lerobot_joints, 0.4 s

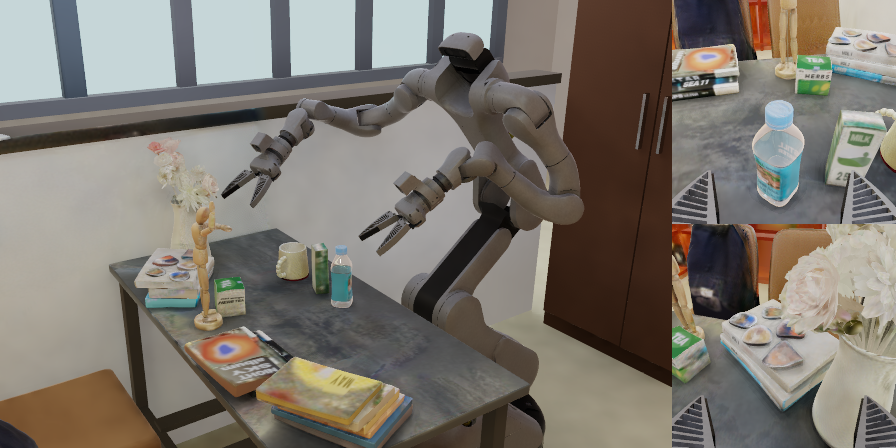R joints -72 -57 30 -125 67 -54 -2, 565 -357 208, 79 21 -57, 25 -97 0, 119. L joints 82 20 19 -166 -43 70 49, 379 74 165, 79 -17 -59, -21 -98 1, 104. Camera 1450 1490 868, -52 -78 -34, -83 56 0
{"right_j1.pos": -72.3, "right_j2.pos": -57.0, "right_j3.pos": 29.5, "right_j4.pos": -124.9, "right_j5.pos": 67.1, "right_j6.pos": -54.3, "right_j7.pos": -2.0, "right_grip.pos": 99, "left_j1.pos": 81.9, "left_j2.pos": 19.7, "left_j3.pos": 18.8, "left_j4.pos": -166.2, "left_j5.pos": -42.8, "left_j6.pos": 70.2, "left_j7.pos": 49.3, "left_grip.pos": 86}

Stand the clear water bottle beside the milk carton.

{"right_j1.pos": -72.3, "right_j2.pos": -57.0, "right_j3.pos": 29.5, "right_j4.pos": -124.9, "right_j5.pos": 67.1, "right_j6.pos": -54.3, "right_j7.pos": -2.0, "right_grip.pos": 100, "left_j1.pos": 83.4, "left_j2.pos": 20.1, "left_j3.pos": 18.7, "left_j4.pos": -168.0, "left_j5.pos": -42.7, "left_j6.pos": 70.6, "left_j7.pos": 49.8, "left_grip.pos": 87}
